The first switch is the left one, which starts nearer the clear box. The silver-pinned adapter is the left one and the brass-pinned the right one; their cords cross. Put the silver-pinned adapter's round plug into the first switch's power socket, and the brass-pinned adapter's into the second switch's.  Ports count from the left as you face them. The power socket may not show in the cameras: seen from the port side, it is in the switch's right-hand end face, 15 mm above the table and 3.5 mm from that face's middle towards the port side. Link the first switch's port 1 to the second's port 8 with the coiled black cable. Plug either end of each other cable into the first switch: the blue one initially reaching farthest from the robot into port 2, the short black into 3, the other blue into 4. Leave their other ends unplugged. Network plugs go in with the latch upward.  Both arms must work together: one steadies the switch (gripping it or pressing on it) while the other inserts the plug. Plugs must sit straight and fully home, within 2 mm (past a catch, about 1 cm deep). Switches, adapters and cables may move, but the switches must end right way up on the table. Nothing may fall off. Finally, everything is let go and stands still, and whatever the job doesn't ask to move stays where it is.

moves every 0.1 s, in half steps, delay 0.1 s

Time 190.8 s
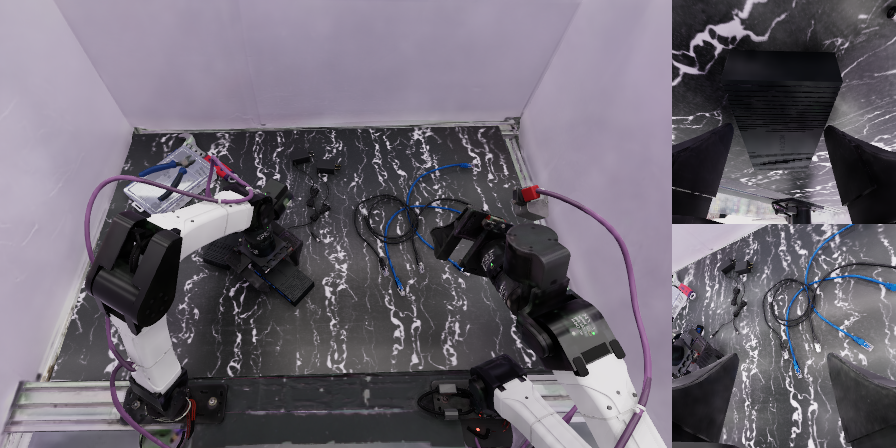C557 R555648341486539591592540497087 L468707347499600499562501578087

hold
L500500500500500500460
L500500500500500500460
L500500500500500500465
L499500498500500500477
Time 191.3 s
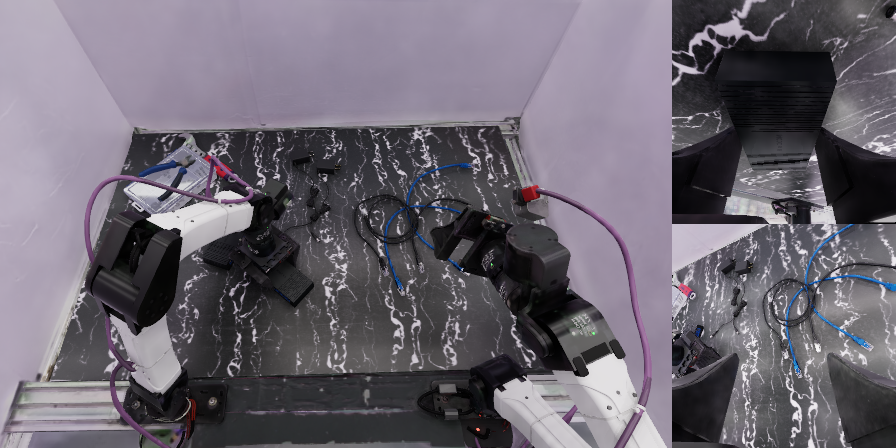C557 R555648341486539591592540497087 L468707347499600499562501578065

L499500498500500500476
L499500498500500500476
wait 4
L500490500
L500478500
L500456500
L501432502
L503426505
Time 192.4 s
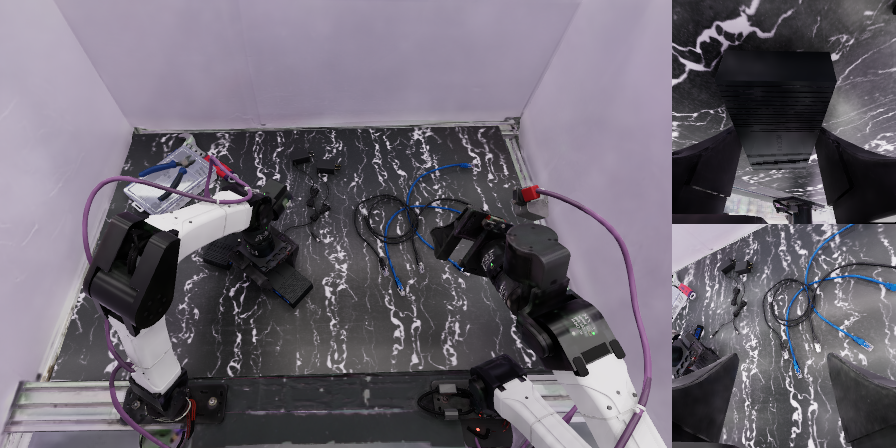C557 R555648341486539591592540497087 L467706346499600498562502578065

L505430508
L502454503500522500490
L500474500498544501490
L501484502498578501490
